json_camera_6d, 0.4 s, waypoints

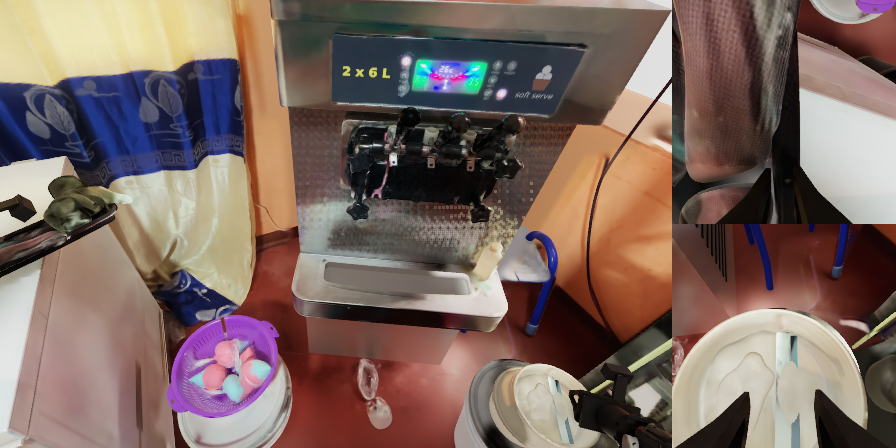R 559 393 752, 13 5 99, 97 19 -13, 40. L -603 75 573, -7 73 68, 70 53 -49, 14. Base. Camera 712, 1 -72 -70
{"right": {"position": [0.559, 0.393, 0.752], "rotation": [0.194, -0.981, 0.025, 0.973, 0.189, -0.134], "gripper": 0.040}, "left": {"position": [-0.603, 0.075, 0.573], "rotation": [0.713, -0.439, 0.547, 0.697, 0.527, -0.486], "gripper": 0.014}, "base": [0.000, 0.000, 0.000]}

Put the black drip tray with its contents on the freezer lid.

{"right": {"position": [0.559, 0.393, 0.752], "rotation": [0.185, -0.982, 0.026, 0.974, 0.180, -0.139], "gripper": 0.040}, "left": {"position": [-0.655, 0.093, 0.554], "rotation": [0.613, -0.505, 0.607, 0.786, 0.463, -0.409], "gripper": 0.000}, "base": [0.000, 0.000, -0.001]}
